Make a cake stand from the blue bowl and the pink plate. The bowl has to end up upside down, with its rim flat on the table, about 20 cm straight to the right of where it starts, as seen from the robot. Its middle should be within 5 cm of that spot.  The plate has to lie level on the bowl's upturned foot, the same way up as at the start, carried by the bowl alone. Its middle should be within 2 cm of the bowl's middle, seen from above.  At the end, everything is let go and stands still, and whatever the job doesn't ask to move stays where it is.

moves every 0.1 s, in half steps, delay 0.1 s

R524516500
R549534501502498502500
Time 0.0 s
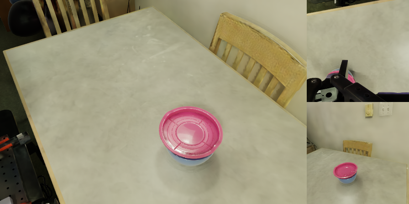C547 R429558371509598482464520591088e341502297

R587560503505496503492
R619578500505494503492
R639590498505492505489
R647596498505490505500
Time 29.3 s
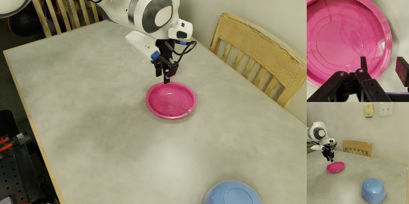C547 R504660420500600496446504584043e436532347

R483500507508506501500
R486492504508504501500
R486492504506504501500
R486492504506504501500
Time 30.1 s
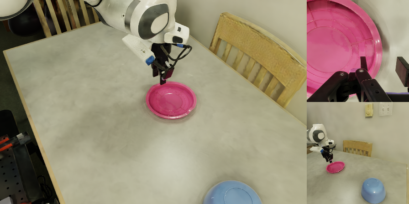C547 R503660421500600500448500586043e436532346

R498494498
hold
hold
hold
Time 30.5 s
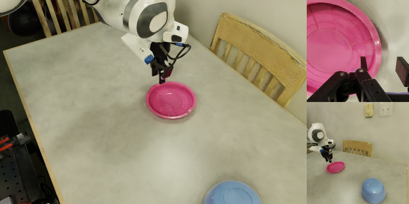C547 R502659420500600500448500586043e436531345

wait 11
R502516500
R502526500
R502532502
R506534501
R509532503
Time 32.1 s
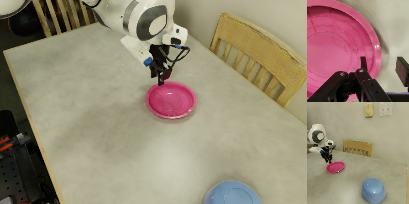C547 R501662420499600500448500586043e437532346

R512528502
R513524504
R515522504
R515522506
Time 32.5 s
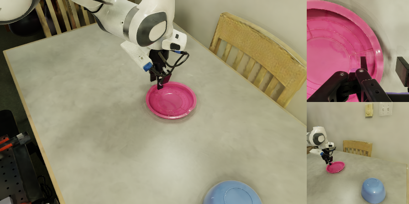C547 R501666420498600500449499586043e438534346

R515516506
R515512506
R515508506499498494460
R515504504499498494460
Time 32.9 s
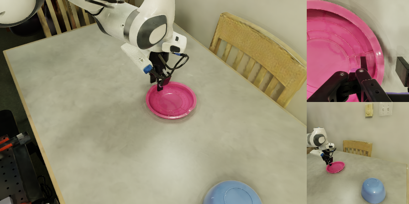C547 R501667420498600500449499586040e438535347

R515504504499498494460
R512504502497498496469
R508504501497498496479
R504504501500500498488
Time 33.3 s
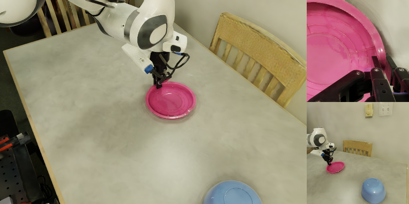C547 R502668420500600500448500586012e438535347

R502502498500500500489
R500502498500500500489
R500502498500500500489
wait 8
R502478490
R507454479
R517434449
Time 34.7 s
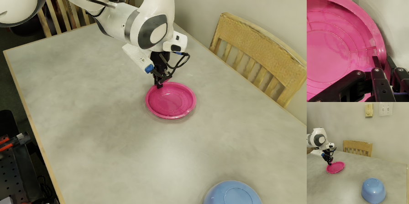C547 R503668420500600500448500586011e438535346

R525416422
R528406387
R524402361499496504490
R518400348499494506490
